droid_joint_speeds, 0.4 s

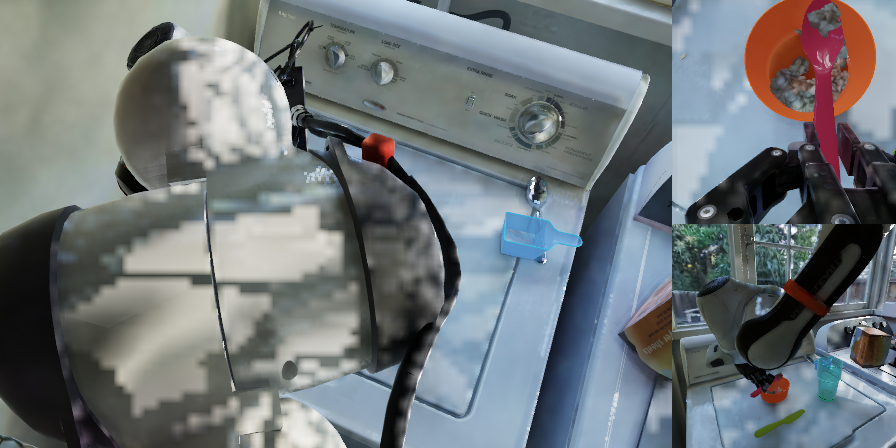R joints 45 16 -3 -120 -35 132 -56, 481 329 91, 32 -31 -90, -82 -56 -10, 21. Camera 34 9 839, 48 25 -84, 52 -86 3

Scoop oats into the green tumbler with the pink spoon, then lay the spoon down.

[0.02, 0.00, -0.01, 0.01, 0.00, -0.01, 0.00, 0.99]
